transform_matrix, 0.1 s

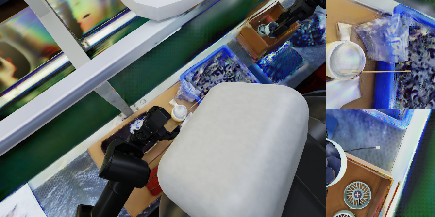R 251 -637 180, 18 14 -97, 36 -93 -7, 65. L 236 -58 108, 5 -70 -71, -100 -7 0, 92. Camera 157 50 852, 17 -13 -98, -62 -78 0
right matrix: 0.916 0.359 0.177 0.251 0.339 -0.931 0.136 -0.637 0.214 -0.065 -0.975 0.180; gripper: 0.065
left matrix: 0.050 -0.997 0.050 0.236 -0.706 -0.071 -0.704 -0.058 0.706 0.000 -0.708 0.108; gripper: 0.092

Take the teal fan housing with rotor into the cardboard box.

right matrix: 0.965 0.253 0.070 0.254 0.251 -0.967 0.040 -0.693 0.078 -0.021 -0.997 0.175; gripper: 0.054
left matrix: 0.049 -0.998 0.049 0.236 -0.706 -0.070 -0.705 -0.058 0.706 0.000 -0.708 0.108
